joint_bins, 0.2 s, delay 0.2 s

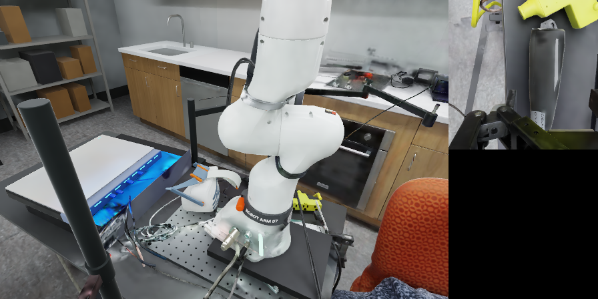R joints 109 -4 -6 -167 -1 147 -75, 62 -261 83, -7 25 -97, 2 97 25, 80. Camera -124 478 634, 40 -75 -53, -88 -47 0

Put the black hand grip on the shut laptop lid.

127 138 130 128 131 137 126 233
